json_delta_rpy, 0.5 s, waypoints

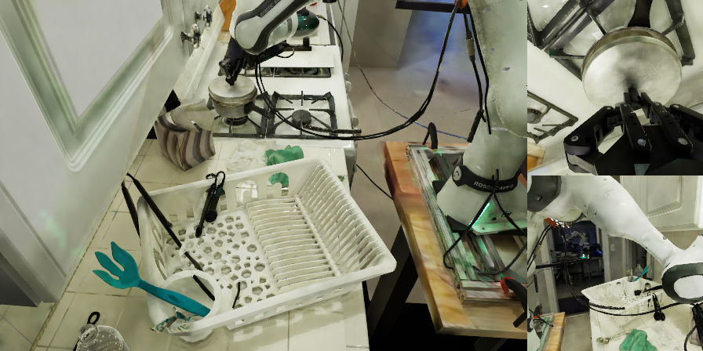R 640 -403 126, 30 -22 -93, 61 79 1, 22. Camera 474 644 684, 4 -73 -68, -100 -6 0

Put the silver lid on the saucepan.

{"arm": {"position": {"x": -3.9, "y": 0.4, "z": -10.0}, "rotation": {"roll": 0.4, "pitch": -0.3, "yaw": 0.0}, "grip": 0.00}}
